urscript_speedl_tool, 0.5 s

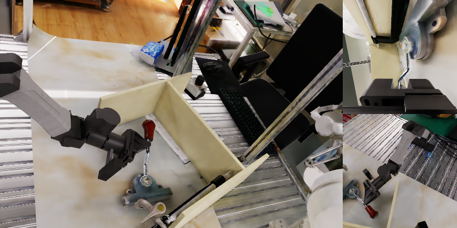R 173 707 557, 95 30 3, -30 95 5, 6. Camera 765, 25 68 69, 94 -34 0

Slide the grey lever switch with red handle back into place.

speedl(in_tool([-0.006, 0.000, 0.002, 0.00, -0.06, -0.02]), a=5)
rq_move(255)
